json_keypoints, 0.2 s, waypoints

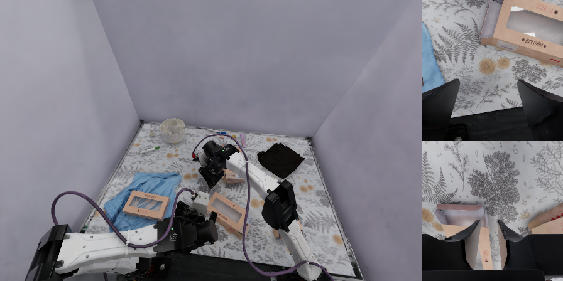R 336 78 61, 1 35 -94, 85 -49 -18, 26. L 150 119 109, 70 -11 -70, -17 -99 -2, 88. Camera -42 64 805, 66 4 -75, 10 -99 3
{"right": {"points": [335.4, 35.7, 173.4, 316.8, 89.3, 65.2, 355.9, 66.5, 57.0]}, "left": {"points": [65.8, 131.4, 192.8, 141.0, 65.3, 107.4, 159.5, 171.8, 109.7]}}

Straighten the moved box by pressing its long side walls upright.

{"right": {"points": [328.3, 4.5, 189.4, 317.0, 59.3, 80.8, 357.4, 38.3, 75.7]}, "left": {"points": [72.9, 106.1, 206.4, 135.3, 24.0, 124.5, 171.5, 126.1, 121.4]}}
